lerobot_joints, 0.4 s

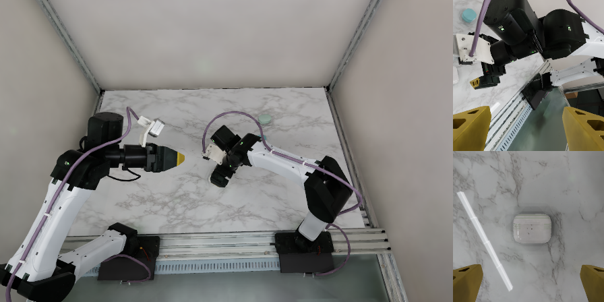R joints 47 97 71 -46 -7 -18, 247 -19 105, 14 31 -94, 90 -43 -1, 86. L joints -22 57 73 -56 47 -22, 171 99 350, 19 -88 -43, -50 -47 73, 59. Camera -147 -17 938, 50 -2 -87, -3 -100 1
{"right_j1.pos": 47.2, "right_j2.pos": 96.6, "right_j3.pos": 71.2, "right_j4.pos": -45.7, "right_j5.pos": -6.7, "right_j6.pos": -17.9, "right_grip.pos": 91, "left_j1.pos": -21.5, "left_j2.pos": 56.8, "left_j3.pos": 73.0, "left_j4.pos": -55.7, "left_j5.pos": 47.1, "left_j6.pos": -22.3, "left_grip.pos": 63}

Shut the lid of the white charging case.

{"done": true}
